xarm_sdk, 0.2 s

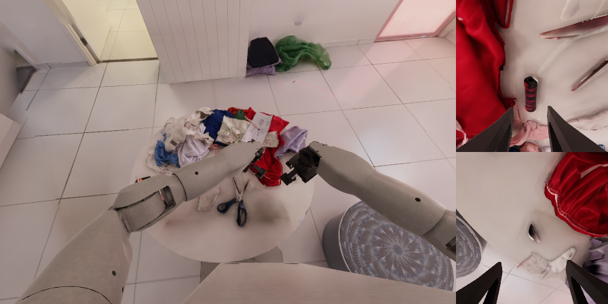R 463 -234 127, 4 -8 -100, 82 58 -1, 65. L 534 4 57, 13 15 -98, -74 67 0, 35. Base. Head 0 62. Camera 162 60 894, 47 2 -88, 0 -100 -2
right.set_servo_cartesian([463.2, -233.6, 127.4, -179.4, 5.1, 125.4])
right.set_gripper_position(612)
left.set_servo_cartesian([534.0, 3.8, 57.4, 179.8, 11.5, -132.0])
left.set_gripper_position(332)
base.move(0.0, 0.0, 0.0)
head.move(0.0, 61.9)

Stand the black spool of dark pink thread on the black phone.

right.set_servo_cartesian([464.7, -235.5, 128.6, -179.4, 5.3, 125.3])
right.set_gripper_position(623)
left.set_servo_cartesian([534.2, 3.8, 57.6, 179.8, 11.6, -132.0])
left.set_gripper_position(340)
